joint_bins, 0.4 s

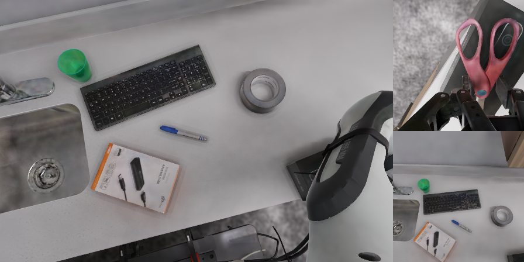R joints -20 14 -44 -113 13 124 -13, 281 -523 128, 0 0 -100, 84 54 0, 34. Camera 294 -150 758, 25 -7 -97, -26 -97 0

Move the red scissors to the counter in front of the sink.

131 126 129 126 127 129 127 1
